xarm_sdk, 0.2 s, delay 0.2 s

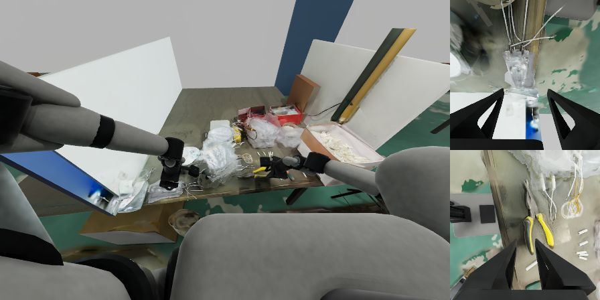R 430 -149 78, 17 42 -89, 98 -6 16, 33. L 362 311 130, -4 34 -94, -99 -10 0, 79. Base. Camera 66 62 629, 70 1 -72, 0 -100 -1
right.set_servo_cartesian([429.6, -148.5, 78.3, 169.7, -25.1, 90.8])
right.set_gripper_position(311)
left.set_servo_cartesian([361.6, 310.9, 130.1, 179.9, 19.7, -84.2])
left.set_gripper_position(745)
base.move(0.0, 0.0, 0.0)

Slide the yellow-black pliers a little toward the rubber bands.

right.set_servo_cartesian([402.6, -171.7, 110.4, 169.9, -23.9, 90.4])
right.set_gripper_position(322)
left.set_servo_cartesian([361.6, 311.1, 130.0, 180.0, 19.8, -84.1])
left.set_gripper_position(759)
base.move(0.0, 0.0, -0.1)
